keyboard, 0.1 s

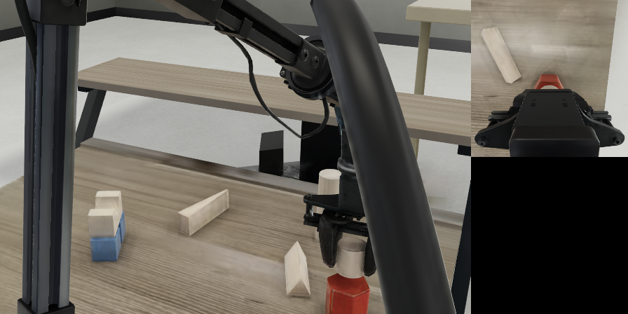R 114 310 489, 2 100 2, 91 -1 -42, 28. Camera 378, 0 39 92, 100 0 0

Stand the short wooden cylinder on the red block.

> r1 x28
